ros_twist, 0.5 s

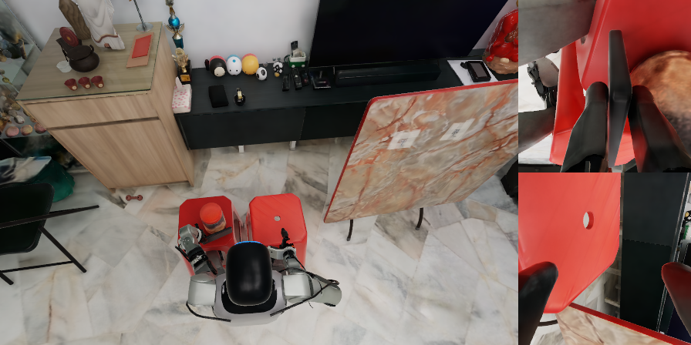R 259 -150 120, 85 6 -52, 52 1 85, 72. L 283 209 86, 17 -22 -96, 93 36 8, 12. Camera -129 -22 1289, 54 -3 -84, -5 -100 0

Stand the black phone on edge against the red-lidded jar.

right_twist: {linear: {x: 0.000, y: -0.002, z: 0.000}, angular: {x: -0.01, y: 0.00, z: 0.00}}
right_gripper: {position: 0.073}
left_twist: {linear: {x: 0.001, y: 0.002, z: -0.001}, angular: {x: -0.01, y: 0.03, z: 0.00}}
left_gripper: {position: 0.000}
